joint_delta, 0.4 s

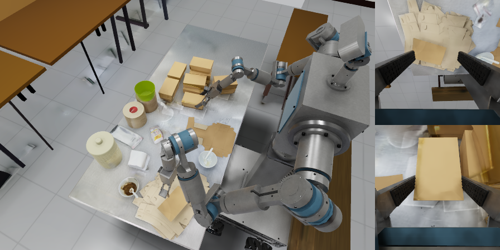R joints 124 -77 -116 -92 16 82 18, 549 -202 37, 58 10 -81, 16 -99 -1, 88. L joints -123 -80 110 -117 -32 141 -36, 413 399 183, 1 0 -100, -3 -100 0, 93. Camera 225 642 1105, 24 -50 -83, -91 -42 0

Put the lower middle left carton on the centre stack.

R556484531439511625493496
